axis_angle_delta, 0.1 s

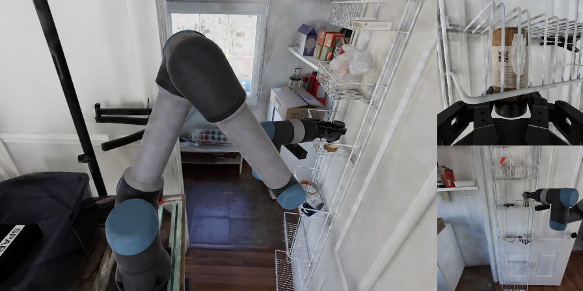R 621 265 326, 97 24 -7, -24 97 0, 43. Camera 167 -381 672, 8 85 -53, 100 -8 2

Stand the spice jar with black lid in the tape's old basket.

position: 0.0 0.0 0.0; rotation: -0.86 0.26 -0.43 0.1; gripper: 0.9
